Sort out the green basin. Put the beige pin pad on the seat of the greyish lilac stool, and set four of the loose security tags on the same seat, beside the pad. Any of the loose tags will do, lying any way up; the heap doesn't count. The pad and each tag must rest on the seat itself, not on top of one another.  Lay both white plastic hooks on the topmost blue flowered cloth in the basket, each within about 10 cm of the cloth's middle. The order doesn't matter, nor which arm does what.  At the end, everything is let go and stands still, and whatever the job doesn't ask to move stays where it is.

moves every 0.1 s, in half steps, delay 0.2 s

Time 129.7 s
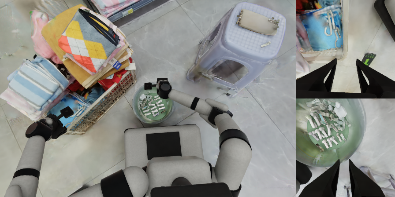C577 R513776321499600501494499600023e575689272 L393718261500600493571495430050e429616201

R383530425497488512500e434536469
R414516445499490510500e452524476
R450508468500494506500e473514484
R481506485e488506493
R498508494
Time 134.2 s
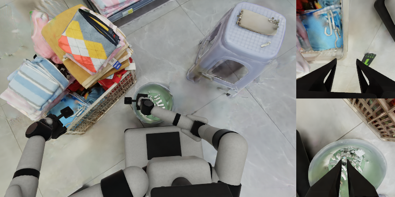C577 R487779303478598503506498600013e563705260 L393718261500600493571495430050e429616201

R502502496
hold
hold
R510476503502504496500
R521452510507508492500
R536424523511510491500
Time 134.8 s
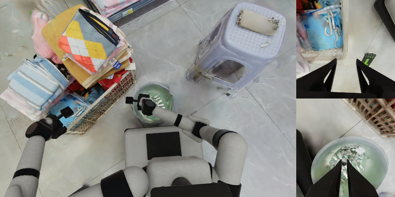C577 R489777303479598504511498599013e567704261 L393718261500600493571495430050e429616201

R550408532513514489500
R565410539511514487500
R569418539511512487500
R579426544511510487500
R581430542509508489500
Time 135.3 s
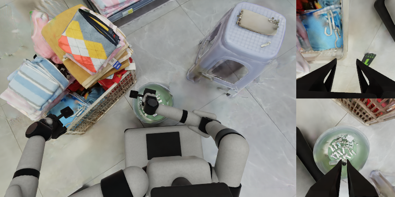C577 R501757311489598515522488597013e574696267 L393718261500600493571495430050e429616201

R590432551511512487500
R598418560511514487500e563396545
R605408570515514487500e564400531
R595416563513512489500
R589430549509508491500
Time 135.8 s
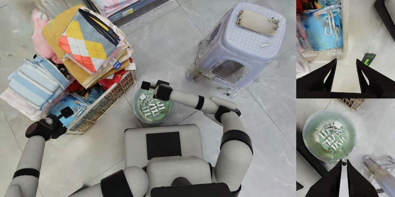C577 R521740321498598521529480594013e587677275 L393718261500600493571495430050e429616201

R589434547509508493500
R589428549506508494500
R587428547506508494500
R587426545506506494500
R585430541504506494500e534396479
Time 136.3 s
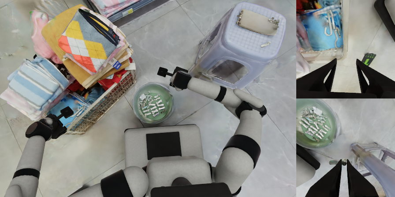C577 R544724333507596527534472590013e599657275 L393718261500600493571495430050e429616201

R589428541504504494500e526392472
R593426545504506494500
R595422545504506494500
R591426543504504496500
R591428541
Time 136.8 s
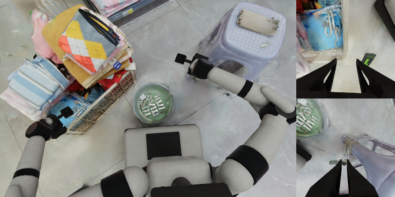C577 R564707342510595529536469588013e607636269 L393718261500600493571495430050e429616201

R593428541504504496500
R593430539504504496500
R591432539502502496500
R584446532
R574460528502504496500
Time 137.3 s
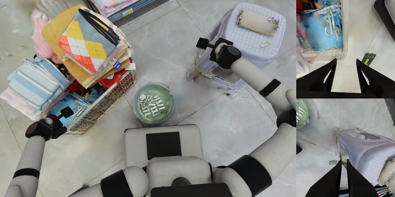C577 R586690352512594531537467587013e610624261 L393718261500600493571495430050e429616201

R564472525
R541482517
R545480519
R552480526
R570480531
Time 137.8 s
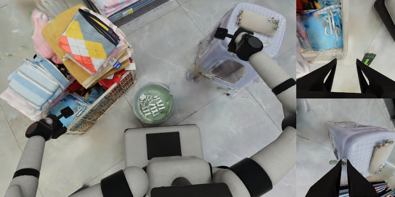C577 R600684358514594531538466586013e610621259 L393718261500600493571495430050e429616201

R543490517
R541502515
R550502524
R572500530
R545504515
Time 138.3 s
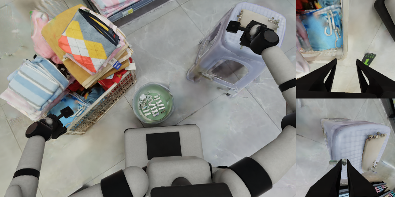C577 R614680365514593533538464586013e610622260 L393718261500600493571495430050e429616201

R535508517
R542508527
R552506522
R539522511
R519530511
